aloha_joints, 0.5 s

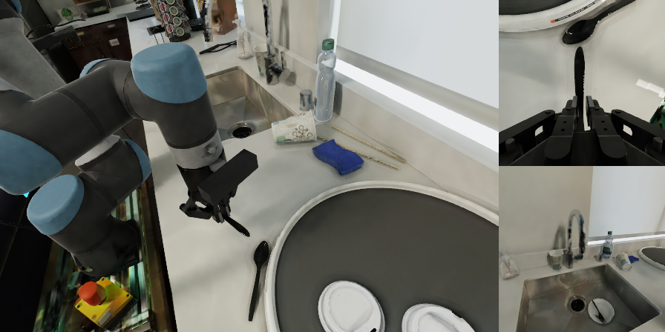R joints -232 -109 130 -110 -90 14, 309 -174 244, -1 1 -100, -91 -41 0, 10. Camera 302 -478 627, 19 70 -69, 91 -38 -14
[-4.044, -1.895, 2.261, -1.929, -1.568, 0.242, 0.11]

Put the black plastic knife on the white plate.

[-3.746, -1.965, 2.101, -1.700, -1.565, 0.207, 0.00]
